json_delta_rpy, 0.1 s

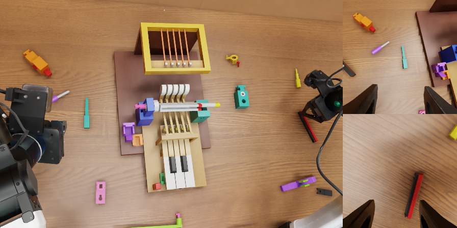R 373 -413 111, 7 2 -100, 50 -86 2, 49. L 293 298 252, 59 -20 -78, -14 -98 15, 49. Camera 140 206 860, 27 -23 -93, -6 -97 23

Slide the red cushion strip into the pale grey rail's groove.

{"right": {"position": {"x": -9.4, "y": -12.7, "z": -9.6}, "rotation": {"roll": 0.4, "pitch": 1.0, "yaw": -2.4}, "grip": 0.53}}
